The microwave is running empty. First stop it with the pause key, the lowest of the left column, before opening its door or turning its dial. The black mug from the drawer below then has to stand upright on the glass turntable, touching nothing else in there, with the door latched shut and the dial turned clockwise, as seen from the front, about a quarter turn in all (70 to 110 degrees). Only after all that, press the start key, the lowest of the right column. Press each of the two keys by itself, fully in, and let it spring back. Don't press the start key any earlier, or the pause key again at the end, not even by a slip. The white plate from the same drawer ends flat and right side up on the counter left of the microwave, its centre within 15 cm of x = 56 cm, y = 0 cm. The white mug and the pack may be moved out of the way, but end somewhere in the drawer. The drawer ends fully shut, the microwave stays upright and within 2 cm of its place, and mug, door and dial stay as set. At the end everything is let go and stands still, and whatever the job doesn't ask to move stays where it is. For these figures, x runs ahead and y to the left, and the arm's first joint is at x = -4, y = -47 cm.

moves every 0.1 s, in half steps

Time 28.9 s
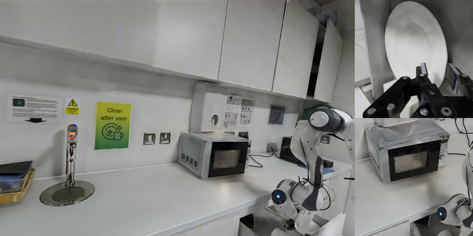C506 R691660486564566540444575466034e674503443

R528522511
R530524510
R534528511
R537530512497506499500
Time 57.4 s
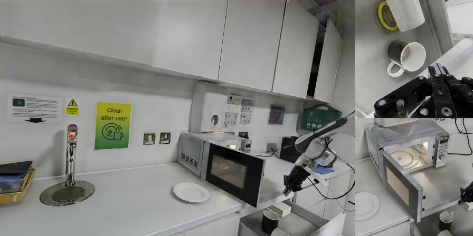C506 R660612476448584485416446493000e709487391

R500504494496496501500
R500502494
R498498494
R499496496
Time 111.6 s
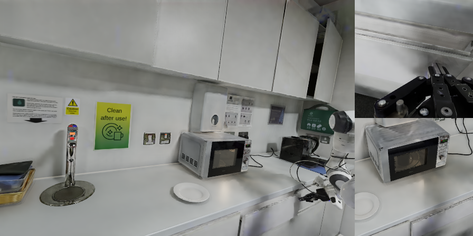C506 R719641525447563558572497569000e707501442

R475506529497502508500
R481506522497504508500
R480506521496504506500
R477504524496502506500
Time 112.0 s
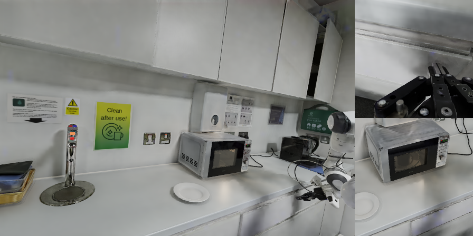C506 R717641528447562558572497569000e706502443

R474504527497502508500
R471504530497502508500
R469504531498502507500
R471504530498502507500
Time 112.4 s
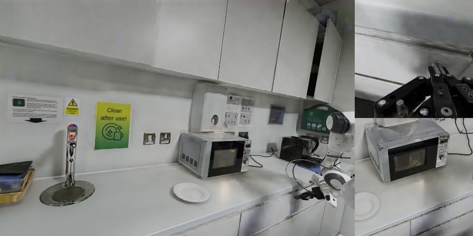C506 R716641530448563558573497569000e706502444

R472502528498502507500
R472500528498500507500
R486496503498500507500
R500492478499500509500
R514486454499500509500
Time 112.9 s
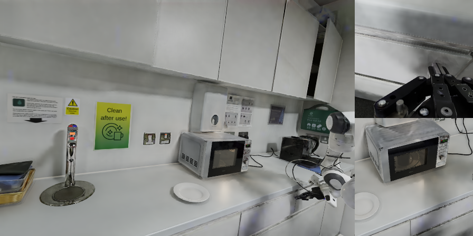C506 R717642529449563558573497568000e706502444

R528480429499500509500
R536464405499498509540
R538444391502498510540
R526434400502498512540
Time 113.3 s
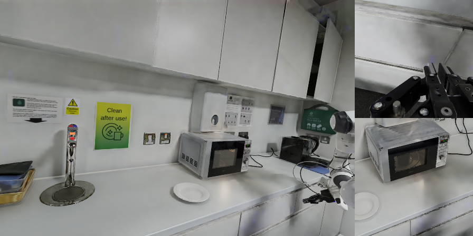C506 R726641520450565557574498567017e708500440

R514432413504498511540
R493446438504496511540
R478460459502496512540
R470474471502496512540
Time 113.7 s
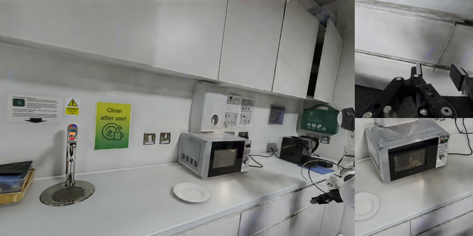C506 R730635513450564558574497567051e709496433

R470482477500496511540
R471484479500496511533
R473484480500496511524
R478484483499498509515
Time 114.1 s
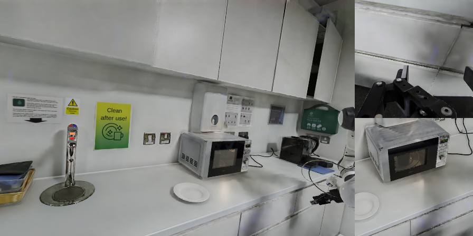C506 R728634511448563557573499568085e709496432

R489486487500500506506
R495490493
R499494498
hold
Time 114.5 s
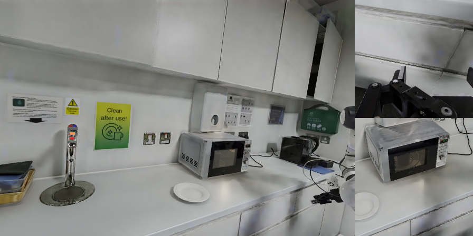C506 R727632510446561558573500568088e709495430

hold
R501504502
R501504502
R501504502
R501504502
R501504502
R503504501
R503504501
R503504501
R503504501
R503504501
R503504501
R503504501
R503504501
R503504501
R503504501
R503504503
R503502503
R503502503
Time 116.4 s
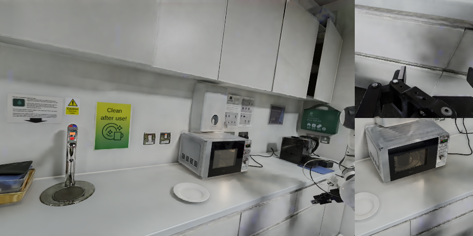C506 R726633510446562558573500568088e709495431

hold
hold
hold
hold
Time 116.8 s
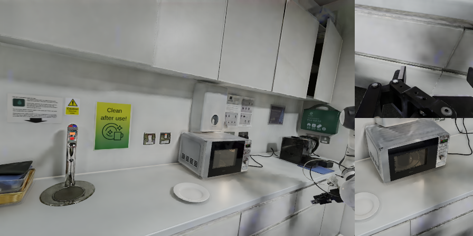C506 R727633510446562557573500568088e709495431

hold
hold
hold
hold
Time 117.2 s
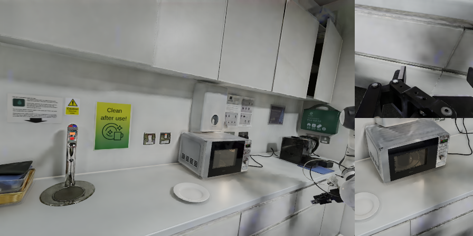C506 R727633510446562557573500568088e709495431

done
